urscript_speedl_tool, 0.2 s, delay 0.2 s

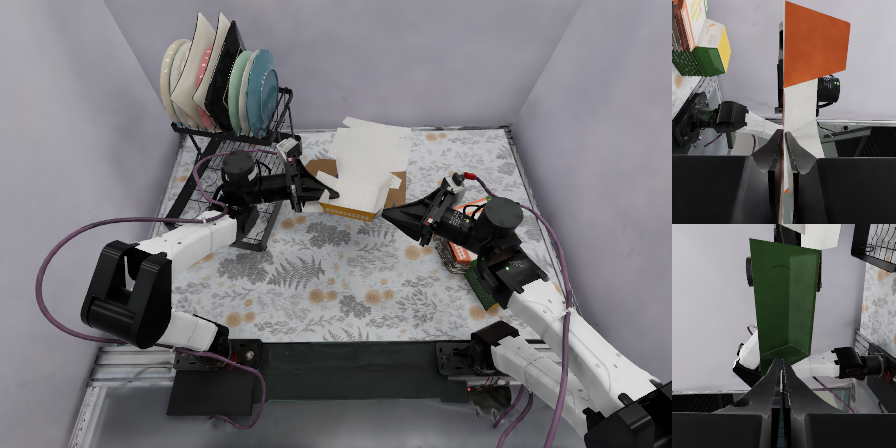R 88 536 349, -84 2 55, -1 100 -5, 0. L -18 564 413, 99 1 17, 1 -100 2, 2. Camera 849, -2 86 52, 100 2 0

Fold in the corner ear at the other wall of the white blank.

speedl(in_tool([-0.002, -0.002, 0.004, 0.00, 0.00, 0.00]), a=5) # right
rq_move(255) # right
speedl(in_tool([0.000, 0.000, 0.000, 0.00, 0.00, 0.00]), a=5) # left
rq_move(255) # left
